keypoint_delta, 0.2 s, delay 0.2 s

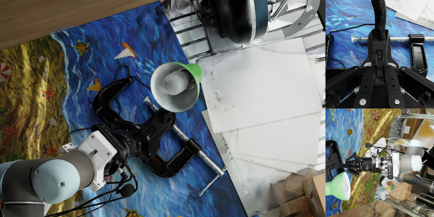R -46 1326 261, 41 82 40, 70 0 -71, 12. Camera 1428, 0 97 24, 100 0 0

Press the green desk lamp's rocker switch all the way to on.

R471444472454500546545500453
